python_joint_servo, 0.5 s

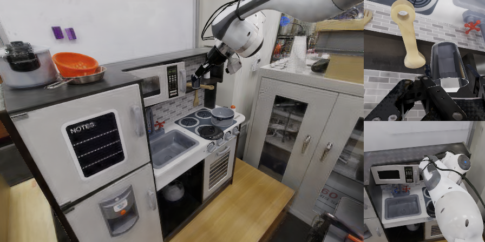R joints -24 32 12 -87 34 149 -61, 813 -161 342, 62 23 -75, -33 94 2, 49. Camera 228 446 586, 66 -57 -49, -67 -74 -3
arm.servo_j([-0.424, 0.565, 0.208, -1.524, 0.585, 2.605, -1.068])
arm.gripper.move(0.049)

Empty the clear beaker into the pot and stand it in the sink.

arm.servo_j([-0.544, 0.332, 0.248, -1.887, 0.829, 2.672, -1.127])
arm.gripper.move(0.008)
